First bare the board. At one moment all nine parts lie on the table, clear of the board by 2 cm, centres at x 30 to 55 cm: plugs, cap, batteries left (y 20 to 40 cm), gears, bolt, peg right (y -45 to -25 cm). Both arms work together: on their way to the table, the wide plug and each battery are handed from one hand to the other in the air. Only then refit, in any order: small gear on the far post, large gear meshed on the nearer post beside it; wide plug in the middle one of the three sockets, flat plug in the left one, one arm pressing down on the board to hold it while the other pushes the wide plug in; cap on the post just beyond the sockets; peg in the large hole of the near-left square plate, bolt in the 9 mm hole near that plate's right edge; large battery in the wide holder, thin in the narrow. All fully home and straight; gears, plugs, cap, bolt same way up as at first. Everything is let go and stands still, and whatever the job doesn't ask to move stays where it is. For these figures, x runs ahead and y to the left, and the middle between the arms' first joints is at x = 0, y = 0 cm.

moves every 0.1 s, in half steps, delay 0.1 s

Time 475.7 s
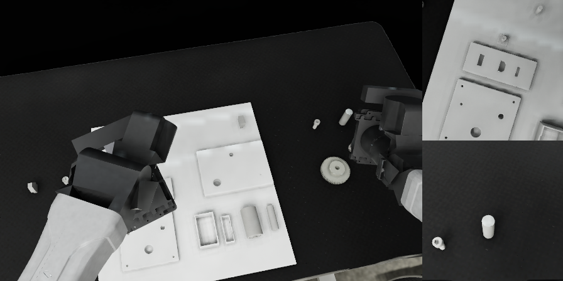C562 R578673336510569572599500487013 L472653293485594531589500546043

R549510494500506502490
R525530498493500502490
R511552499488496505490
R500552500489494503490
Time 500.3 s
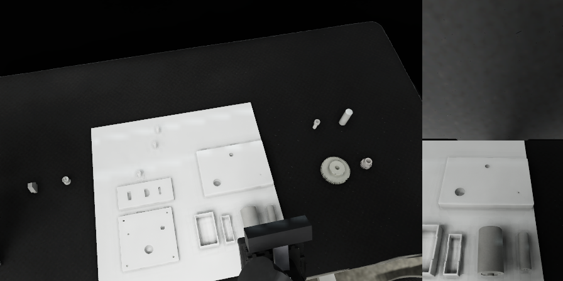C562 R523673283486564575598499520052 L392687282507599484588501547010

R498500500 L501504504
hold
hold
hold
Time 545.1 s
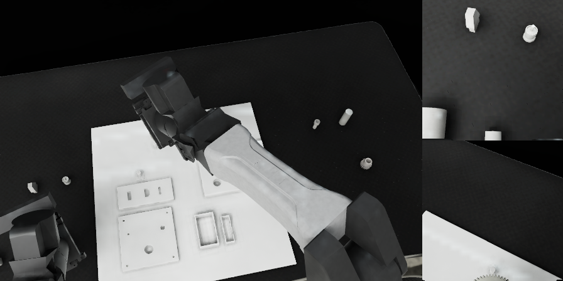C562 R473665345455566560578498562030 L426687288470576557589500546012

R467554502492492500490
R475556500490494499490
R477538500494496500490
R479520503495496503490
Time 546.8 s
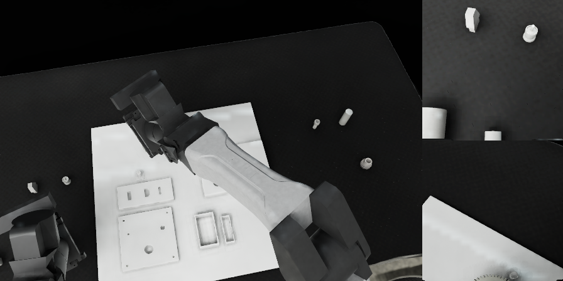C562 R468678344455571554576499565030 L426687288470576557589500546012

R498496501
hold
hold
hold
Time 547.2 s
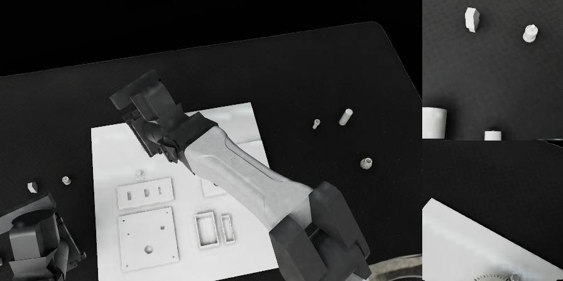C562 R468677344454571554576500565030 L426687288470576557589500546012

R502502500
R502506500498500500490
R502510499
R502514499
R505516497497500497490
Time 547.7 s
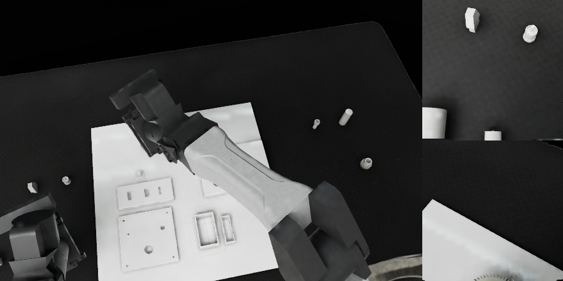C562 R467677345454570554576500565030 L426687288470576557589500546012

R505518497
R505516497
R504512499
R504510499
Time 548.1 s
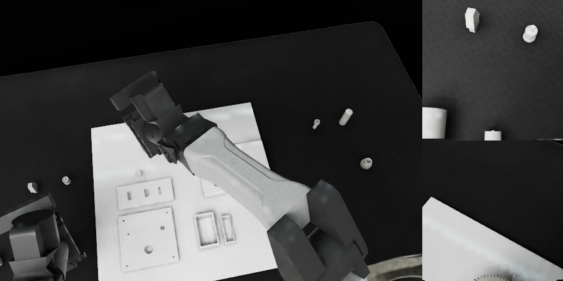C562 R467679344454571554576500565030 L426687288470576557589500546012

R504510499
R504508499
R504508499
R504506499
R504506499
R504506499
R504504499
R504504499
R504504499
R502504499
R502504499
R502504499
R502504499
R502504499
R502504499
R502504499
R502504499
R502504499
R502504499
R502504499
R502504499
R502504499
R502508499
R502512499499500498490
R502510499
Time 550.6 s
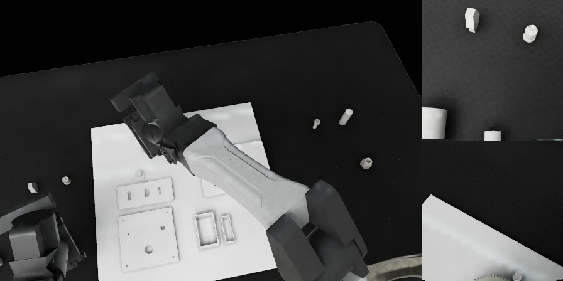C562 R468679344454571553576500565030 L426687288470576557589500546012

R500508500
R500508500
R500508502
R500508502
R499510504
R499512504
R497512503
R499512504
R499508504
R499502504
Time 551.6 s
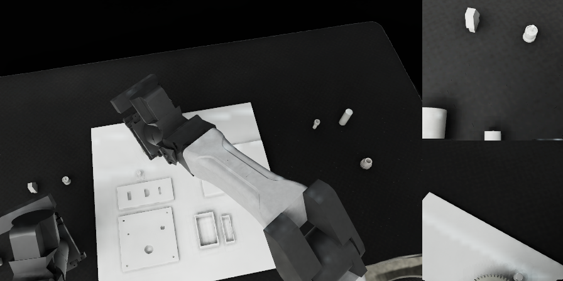C562 R467681344454572553576500565030 L426687288470576557589500546012

hold
hold
R499496504
R499494504
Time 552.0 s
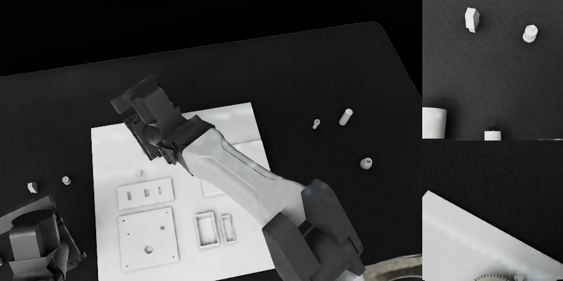C562 R467682344455572552576500565030 L426687288470576557589500546012

R500494502
R500494502
R498494501
R500494502
R498494501
R498494501
R500494502
R498494501
R498494501
R500496502
R500496502
R500496502
R500496502
hold
R500496502
hold
R498496501
R498496501
R498496501
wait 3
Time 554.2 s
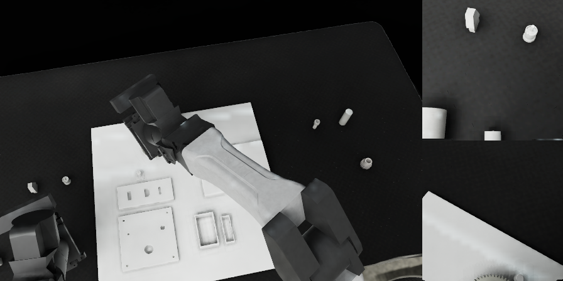C562 R467682345455572552576500565030 L426687288470576557589500546012

hold
R500502500498500500490
R500506500
R500510500
R500514500497500497490
R500518500
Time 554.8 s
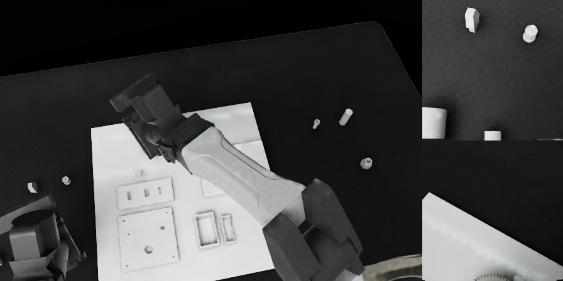C562 R467681345455572552576500565030 L426687288470576557589500546012

R500520502
R500518500
R500516500
R500510502
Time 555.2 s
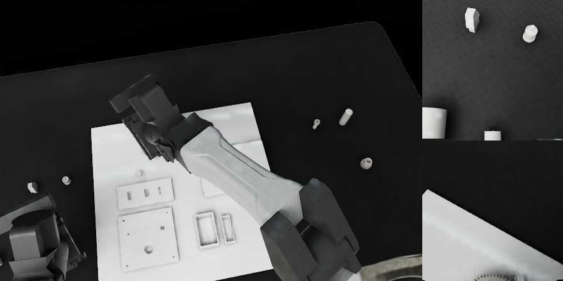C562 R467682345456573551576500565030 L426687288470576557589500546012

R500510500
R500510500
R500510500
R500510500
R500510500
R500504500
hold
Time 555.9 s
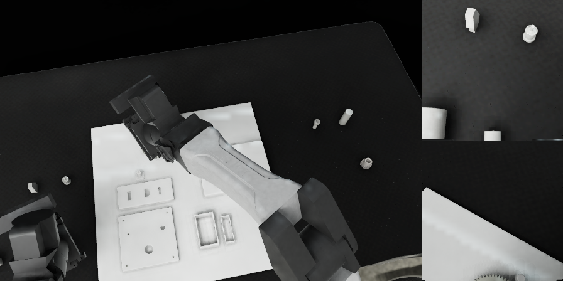C562 R467683345456574551576500565030 L426687288470576557589500546012

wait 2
R500502500500500500519
R500502500500500500519
R500502500500500500518
R502504499
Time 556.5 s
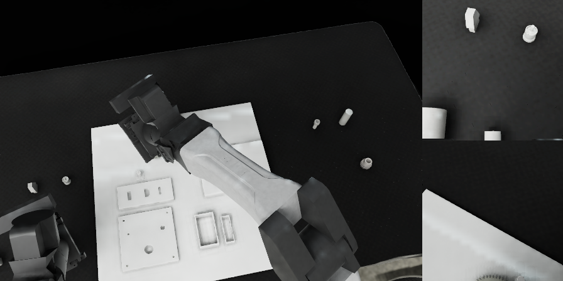C562 R467683345455573551576500565049 L426687288470576557589500546012

R502504499
R502504499
R502504499
R502504499
R500504498
R500504498
R500488498502500500500
R500470500503500503500
R500434502508500508500 L499486504504500501490
R497398503514500512500 L500470506510500501490
R501376504517502515500 L499440512520500503490
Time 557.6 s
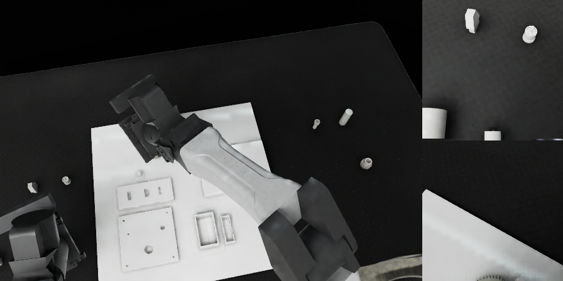C562 R467683345455573552576500565048 L426686288470576558589500546012

R505356505520502518500 L498420514526500503490
R525370498519506515500 L511422513524500502490
R543398493514510512500 L524434510520502501490
R579436483507518506500 L547462508511504499490
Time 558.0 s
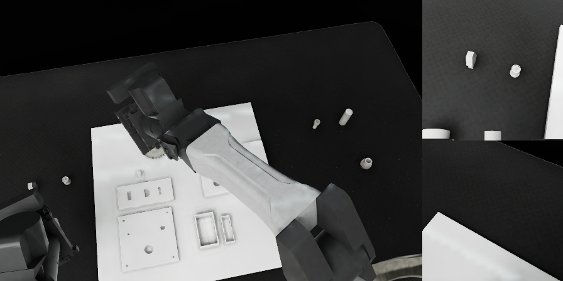C562 R467670345451567556576500565048 L427673292469565569589495545012

R604460481505526505500 L561478505503504497490
R634468477503534503500 L585492505497504497490
R650466472503538505500 L603488510497504497490
R656460472505540505500 L621478521499504496490
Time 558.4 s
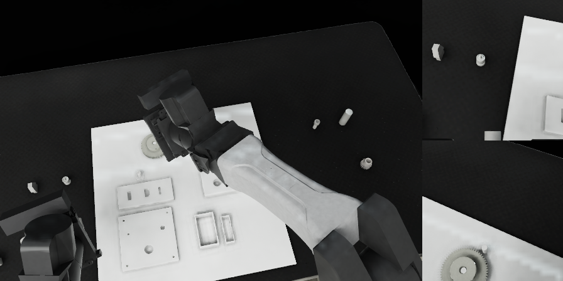C562 R484671340458568561582500557048 L440672290477567571593494537012

R656458470507540506500 L628480525500502494490
R653464469507540506500 L630488523498500493490
R653470467507540504500 L633492520496500493490
R653476467505538503500 L635492522496500493490
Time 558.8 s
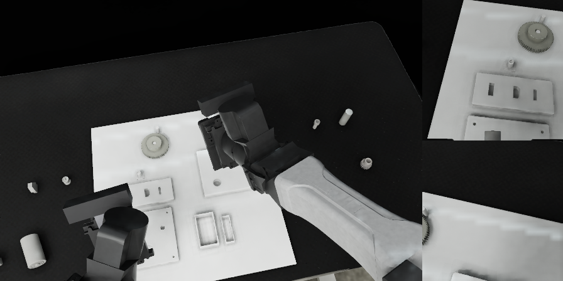C562 R509670335470568567592500540048 L464670291485570570596493527012

R654478465505538503500 L636488525498500493490
R652480465505538503500 L636490525498500493490
R648480464505536503500 L637492523498500493490
R648482464508536502500 L623494521498500493490
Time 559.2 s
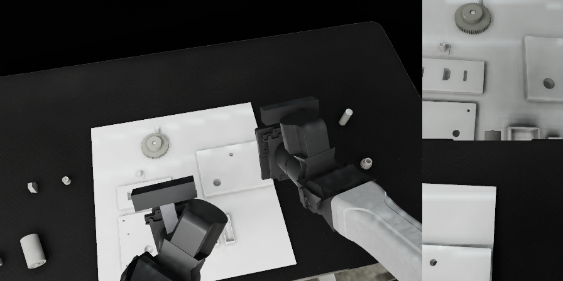C562 R535671329485569571598500521048 L489669292492574567598492520012

R646484463508536502500 L609496520498500493490
R644488461506532501500 L579506520497498495490
R642490460504530501500 L561516520496498499490
R627490463504524501500 L529540518492496506490
